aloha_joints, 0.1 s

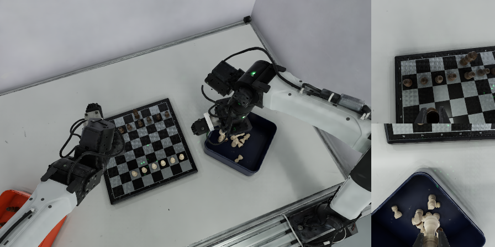R joints 27 110 92 -68 -7 -60, 327 -209 125, 1 14 -99, 100 -4 0, 15. L joints -40 114 83 -22 -18 -28, 426 112 119, 65 -13 -75, -14 -99 6, 12. Camera 127 -12 771, 36 -14 -92, -36 -93 0
[-0.699, 1.987, 1.456, -0.382, -0.317, -0.489, 0.13, 0.474, 1.913, 1.601, -1.181, -0.122, -1.051, 0.16]

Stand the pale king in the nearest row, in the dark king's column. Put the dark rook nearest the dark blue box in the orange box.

[-0.665, 1.852, 1.300, -0.391, -0.383, -0.593, 0.00, 0.538, 1.949, 1.660, -1.197, -0.107, -0.960, 0.00]
